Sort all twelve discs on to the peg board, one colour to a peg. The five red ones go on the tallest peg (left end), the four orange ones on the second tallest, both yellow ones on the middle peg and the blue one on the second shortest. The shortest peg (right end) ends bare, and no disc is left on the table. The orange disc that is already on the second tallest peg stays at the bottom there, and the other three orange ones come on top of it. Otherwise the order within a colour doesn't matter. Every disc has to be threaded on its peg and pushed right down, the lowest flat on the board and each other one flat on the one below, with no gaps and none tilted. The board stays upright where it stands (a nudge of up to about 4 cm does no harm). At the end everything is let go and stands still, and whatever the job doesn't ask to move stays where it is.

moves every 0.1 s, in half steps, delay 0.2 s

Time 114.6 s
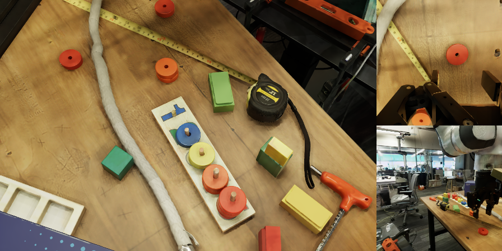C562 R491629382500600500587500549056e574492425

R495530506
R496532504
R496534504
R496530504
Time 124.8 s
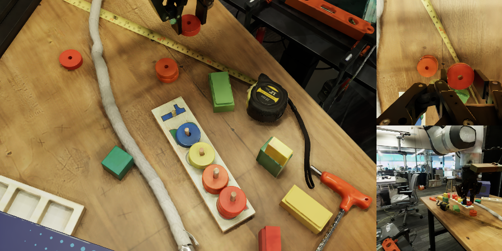C562 R501624357498600498586503552036e577492422

R518496409504506496490
R519498407506504497490
R518498409506504497490
R518498409506504497490
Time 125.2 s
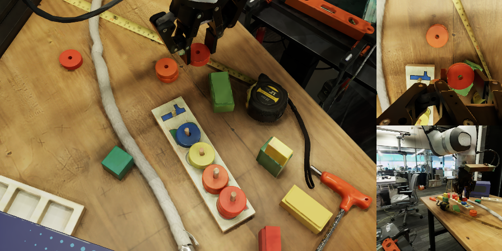C562 R504624343498600497586503551036e573494417

R514498411506504497490
R512498413508504497490
R512498411508504499490
R512498411508504499490
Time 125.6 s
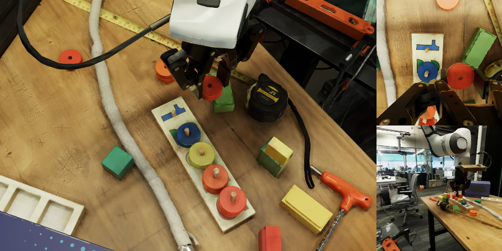C562 R508624328499600496586502551036e570496411

R512498411508504499490
R510498411508504499490
R508498412508504501490
R505498420508504501490
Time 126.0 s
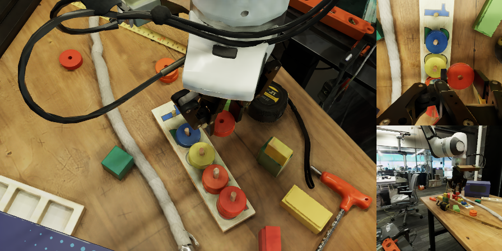C562 R512624314500600496586502551036e567499404

R502500440508504501490
R500498452508502501490
R498498460510502501490
R497496466510504501490
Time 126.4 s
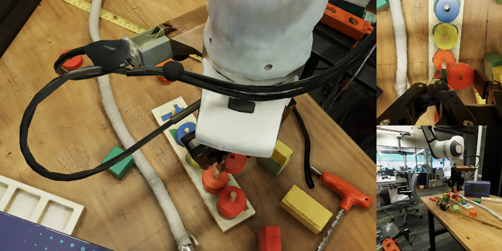C562 R514624302501600496586501551036e564502398

R497494470508504501490
R496494476508504503490
R496494482508504503490
R495494489508504503490
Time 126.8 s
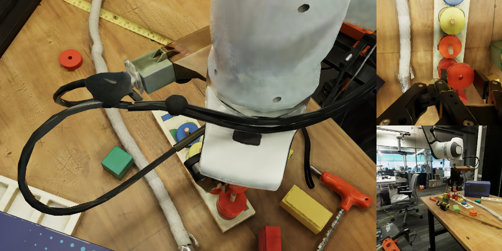C562 R515624296501600497586501551036e562505394

R497498492508502503490
R497502494508502503490
R497504492508502503490
R497504494508504503490
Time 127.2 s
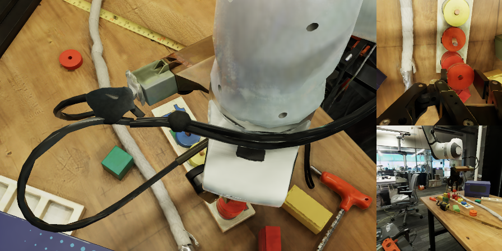C562 R516624293501600497586501551036e561506392

R494500497508504503490
R492496501508504503490
R492494503508504503490
R491492505508502503490
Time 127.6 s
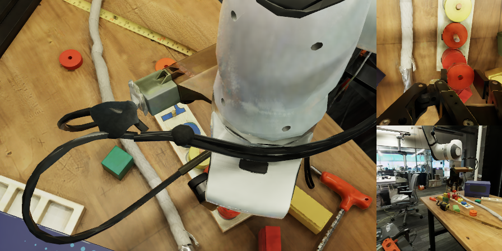C562 R516626292501600497586501551036e561507391

R493492507508502503490
R495494506506502501490
R498496502
hold
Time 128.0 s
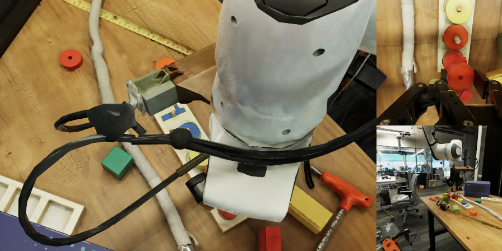C562 R515625292500600499586500550036e561507390

hold
hold
hold
hold
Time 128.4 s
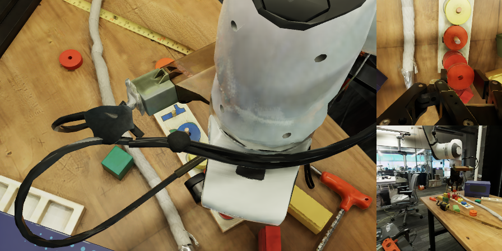C562 R515625292500600500587500550036e560508390

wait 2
R500502502
R498504502
R500504502
R500506500
R500504500
R500504500
R500504500
R500504500
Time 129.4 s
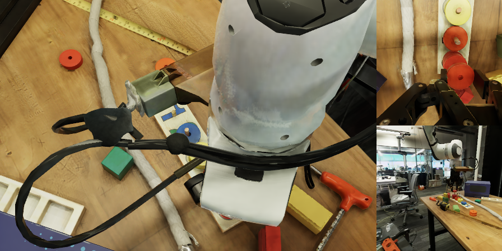C562 R515626292501600501587499550036e560508390

R500504500
R498504500
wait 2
R500502498
R500502498
R500504498
R500504498
R500504500
hold
R500504502
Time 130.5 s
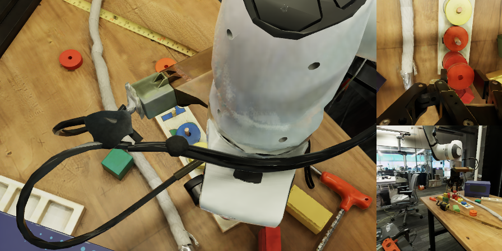C562 R515626292501600500587499550036e560508390

R500506502
R500508502
R500510502
R500516502
R502522502
R502528504
R502534504
R502538504
R500500500
hold
hold
hold
R500500502
R501500506
R501500508
R501502508
R501502510
R501502510
R501502512
R503504512
R503504514
R503504514
R503504514
R503504516
R503506512
R501510508
R501516508
R501520506
R501526506
R501532506
R501538506
R501544506
R501544506
R500500500
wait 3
R500496500
R500492500
R502492502
R502492504
R502494504
R502494504
R502496504
R502496504
R502496504
R502498504
R502498504
R502498504
R502498504
R502500504
R502500504
R502500504
R502500504
R502502504
R502502504
hold
R502504502
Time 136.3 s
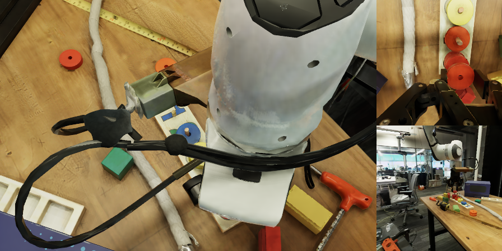C562 R515626292500600500587500550036e560508390

hold
R499500494
R497500492
R497506492
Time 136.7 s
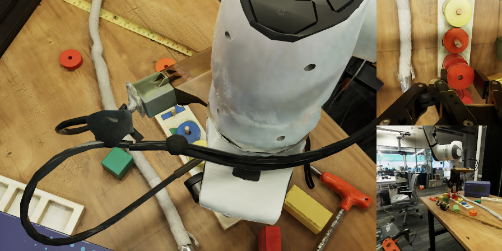C562 R515627293501600501587499550036e560508390

R497512492
R497516490
R497520490
R495524487
R493526485494500503490
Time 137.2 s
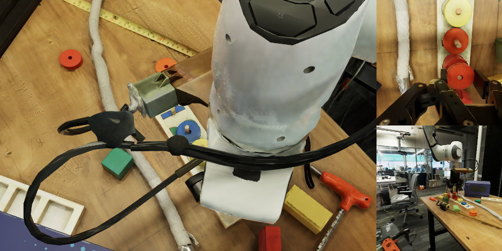C562 R516628294501600502587498550036e560508390

R492520483494500503490
R492514483494500503490
R490508483494500503490
R490506483494500503490
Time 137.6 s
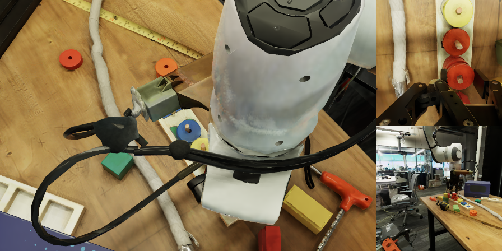C562 R516631294502600502587497550036e559509389

R490506483494500503490
R490506483496500504490
R491506485
R493504489
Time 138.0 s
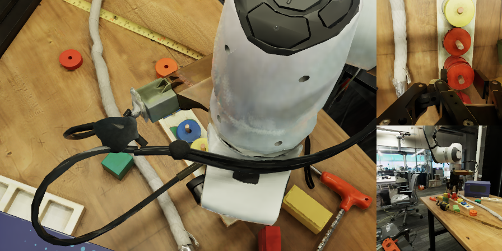C562 R516631294501600501587498550036e559509389

R495504491
R497504494
R497504494
R498504496
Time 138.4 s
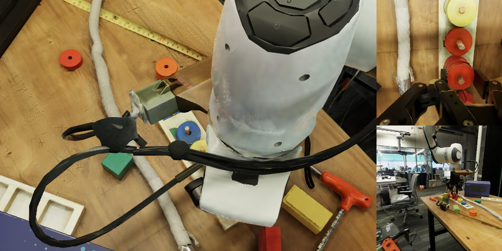C562 R515631293501600500587500550036e559509389

R498504496
R500504498
R500504498
hold
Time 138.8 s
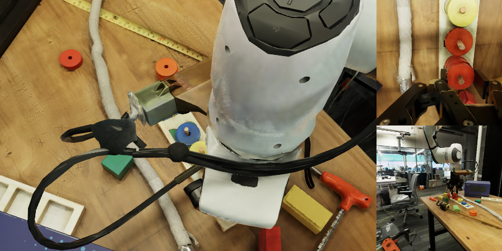C562 R515631292500600500587500550036e559509389

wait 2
R502504500
R502504500500500500521
R502504502500500500521
R502504502500500500521
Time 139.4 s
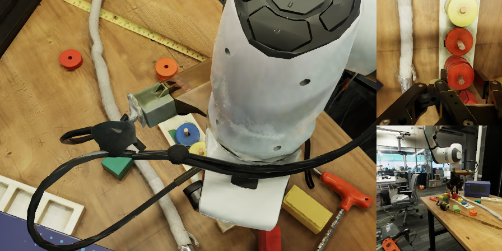C562 R515631292500600500587500550036e559509388

R502498500500502500512
R500490500
R500486500
R500486500
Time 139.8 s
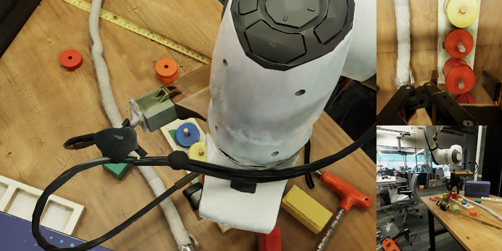C562 R515633292500600500587500550056e558510388

R502488502
R504490504
R503492506
R503494506
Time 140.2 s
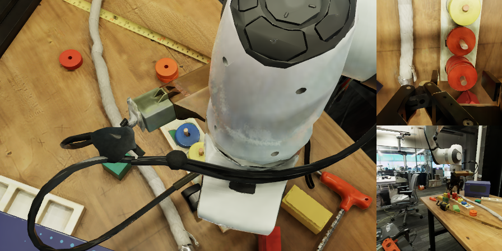C562 R515633291500600499587500550056e558510388

R503498508
R503488508
R505478509
R496456518502492498500
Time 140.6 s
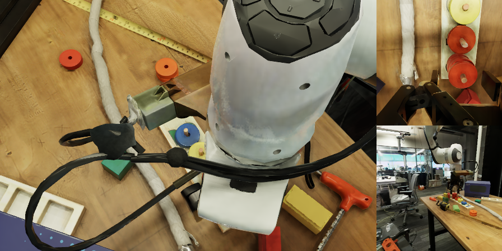C562 R514632291500600499587501549056e559510388

R487438527502484498500
R466448545502478498500
R448464561500472498500
R439486571500470496500
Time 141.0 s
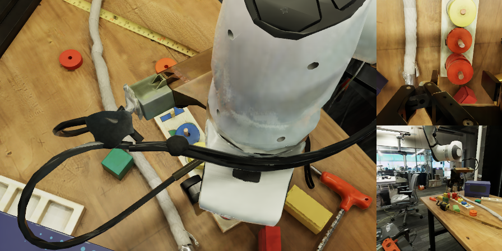C562 R513626293499600500586501552056e560508390

R437500576500470496500
R439506577500470496500
R443504571500470496500
R443502569498468496500
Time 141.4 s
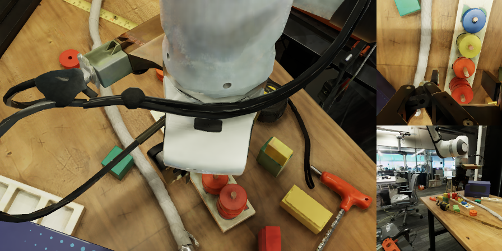C562 R503622302498600500579501561056e559505395

R443500569498468496500
R444500567498468496500
R444500567496468496500
R442500567496468496500
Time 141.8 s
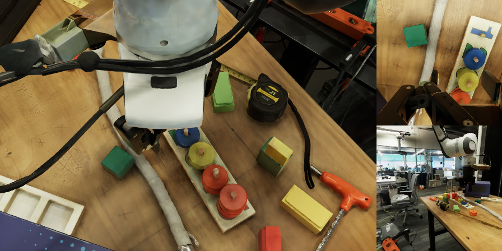C562 R493623313498600501570500571056e557504399

R444500565496468496500
R442500563496468496500
R442500563496468496500
R444500561496470496500
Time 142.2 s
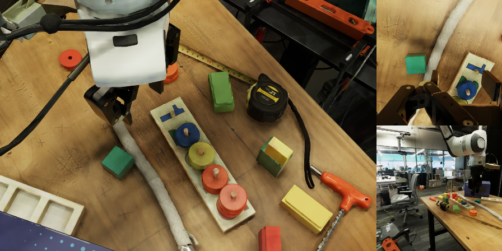C562 R483623323498600502560500580056e555504402

R442500563496470496500
R440500563496468496500
R440500559496468496500
R438500559496468496500
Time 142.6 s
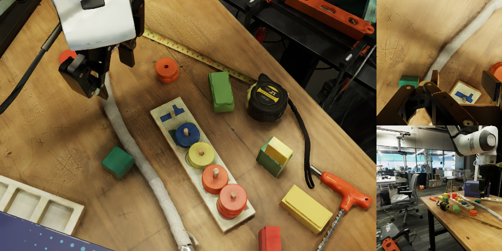C562 R473623334498600502549499587056e552504405

R435500556496468496500
R435500554496470496500
R433510554497470494500
R433520552497470494500
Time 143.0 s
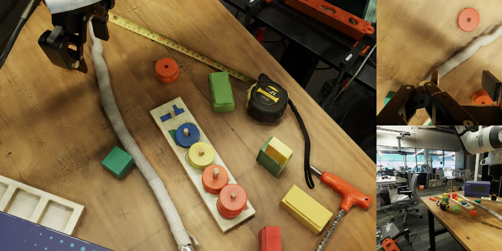C562 R464622345498600501536499593056e550504408

R436528544497472494500
R451528526497478494500
R465540509497486494500
R478548496496490496500
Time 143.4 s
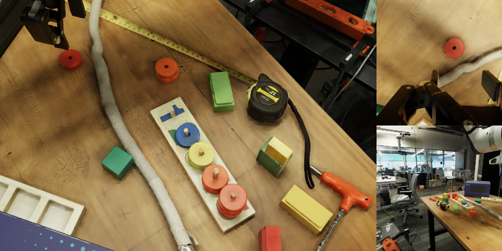C562 R455623354498600501525499597056e547505410

R483552488496492496500
R483550488496492498500
R479544488496494500500
R479536488496494500500
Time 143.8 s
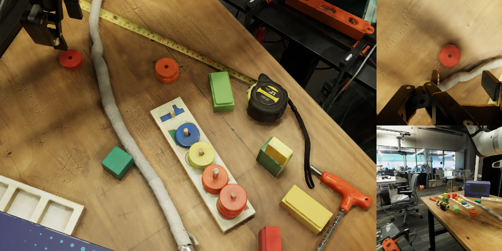C562 R454627357500600502523498597056e544507410

R479532490496494500500
R479532490496494500500
R479532490496494502500
R479534490496494502500
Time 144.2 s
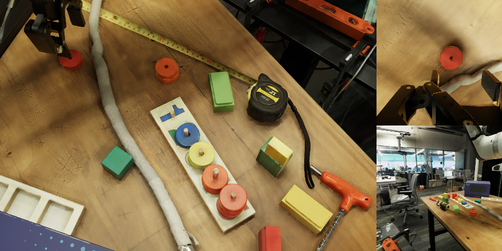C562 R454631356501600502523498597056e542508409

R479528490496494502500
R481524490496494502500
R481518492496494502500
R481516492496494502500
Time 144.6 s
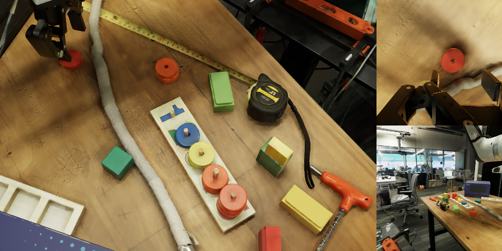C562 R454633356501600502523498597056e541509409

R481516492496494502500
R483516492496494502500
R485514493498494500500
R488510495
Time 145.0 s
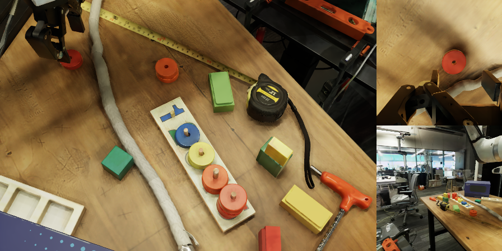C562 R453634356500600501522499598056e541510409

R492506495
R496500496
hold
R504496498
